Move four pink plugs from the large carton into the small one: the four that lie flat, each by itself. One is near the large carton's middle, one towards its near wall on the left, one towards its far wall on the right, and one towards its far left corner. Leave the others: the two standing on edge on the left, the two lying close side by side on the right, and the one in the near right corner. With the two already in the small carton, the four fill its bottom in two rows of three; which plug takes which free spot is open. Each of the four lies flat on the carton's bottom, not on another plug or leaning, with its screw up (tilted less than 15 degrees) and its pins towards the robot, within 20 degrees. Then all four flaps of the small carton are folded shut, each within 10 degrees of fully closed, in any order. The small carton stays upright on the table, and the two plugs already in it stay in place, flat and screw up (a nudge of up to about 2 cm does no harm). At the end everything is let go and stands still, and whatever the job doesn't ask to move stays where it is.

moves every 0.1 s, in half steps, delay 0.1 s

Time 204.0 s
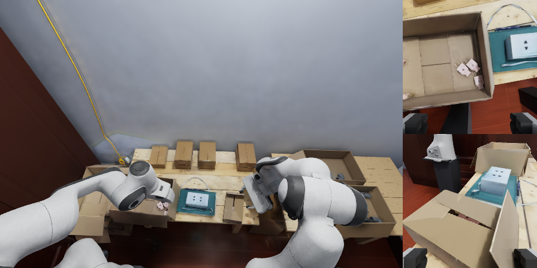C552 R556772353425561475469500595079e582640302 L445733337500600501598500480075e385629248

R504494459
R505496463
R503500463
R503504463
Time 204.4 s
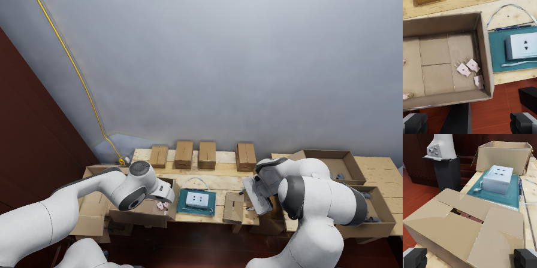C552 R556773352425561476469499595079e582640302 L445733337500600501598500480075e385629248

R503504463
R505506463
R505508463
R505508463
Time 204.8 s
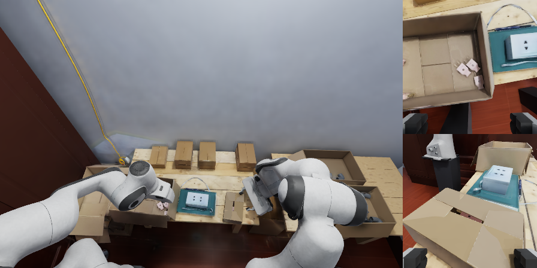C552 R556773352424561477469498595079e582640302 L445733337500600501598500480075e385629248

R505508463
R505508463
R505508463
R505508463
R505508463
R505508463
R505508463
R505492463
R505476465
R508468469498508486500
R510460472500514476500
R513454476501522464500
R517448481502528455500
R515442482503530453500
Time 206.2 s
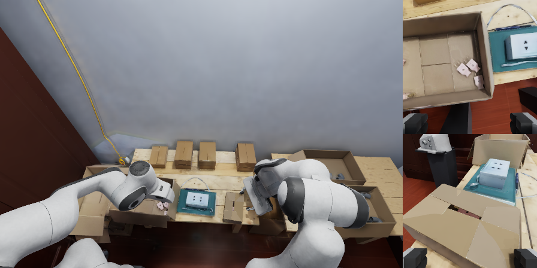C552 R557773353429568482475499597079e579637299 L445733337500600501598500480075e385629248

R513440482505530453500
R511440480505532453500
R513444478505532455500
R510454474501524467500
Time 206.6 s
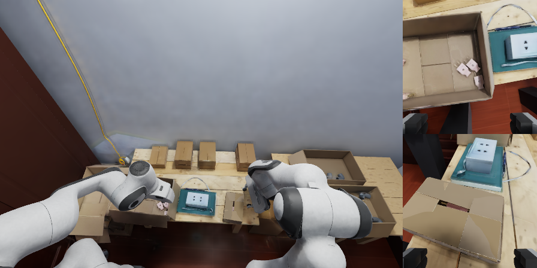C552 R559768355445583494488500599079e573631290 L445733337500600501598500480075e385629248

R508464469499514482500
R509474468499508490500
R512480470497506494500
R510482472497506494500
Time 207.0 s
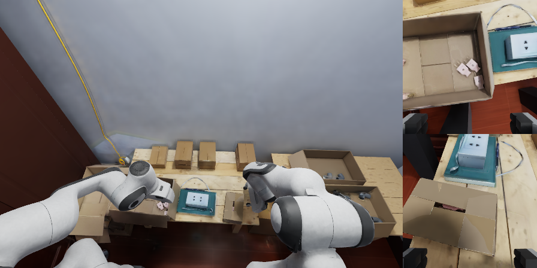C552 R558765355453588499495499600079e570629285 L445733337500600501598500480075e385629248

R510482472497504494500
R508480475
R508480483
R507482491
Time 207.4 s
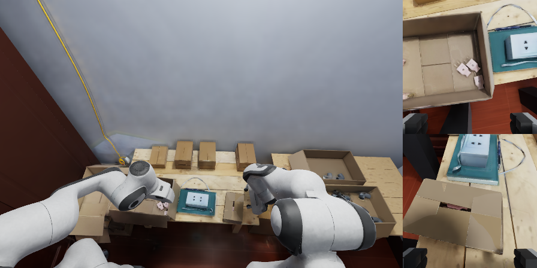C552 R559765353454589498497500600079e569628283 L445733337500600501598500480075e385629248

R506488497
R502496502
R500502502
R500506502
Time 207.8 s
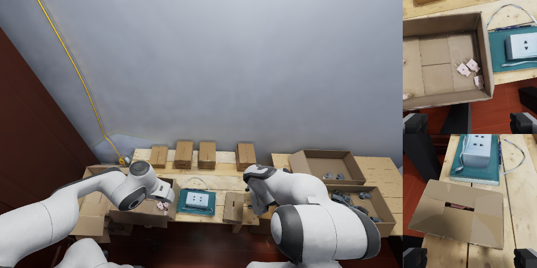C552 R560762351456590499497499600079e568627279 L445733337500600501598500480075e385629248

R500508502
R501508504
R499508504
R499508504
R499506504
R499506504
R499502506
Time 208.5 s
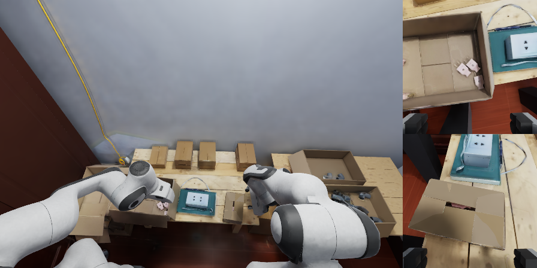C552 R560763351456590498497500600079e568627279 L445733337500600501598500480075e385629248

R499500508
R499498508
R501498506
hold
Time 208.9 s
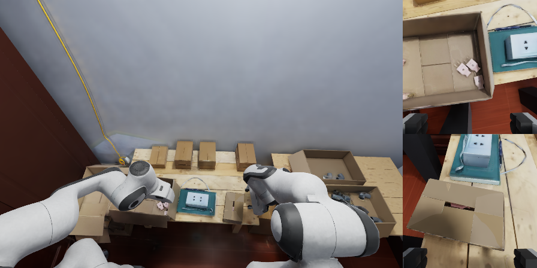C552 R560763352455589498497500600079e569627280 L445733337500600501598500480075e385629248

hold
hold
hold
hold
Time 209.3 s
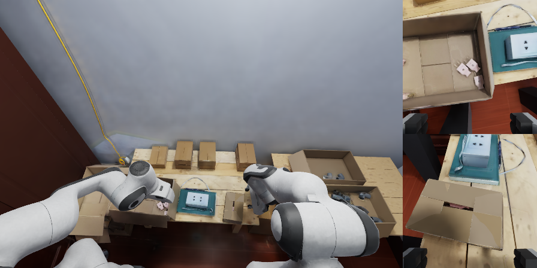C552 R560763352455589498497500600079e569627280 L445733337500600501598500480075e385629248

hold
hold
hold
hold
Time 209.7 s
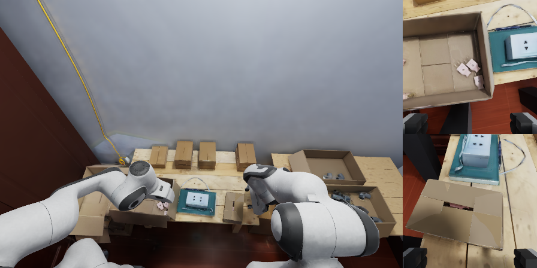C552 R560763352455589498497500600079e569627280 L445733337500600501598500480075e385629248

hold
hold
hold
hold
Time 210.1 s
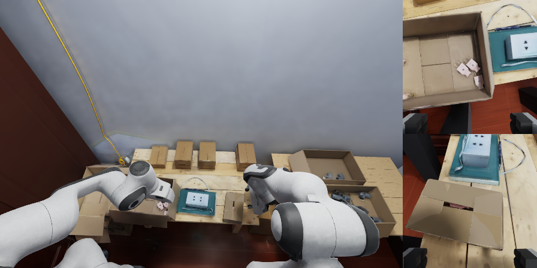C552 R560763352455589498497500600079e569627280 L445733337500600501598500480075e385629248

done
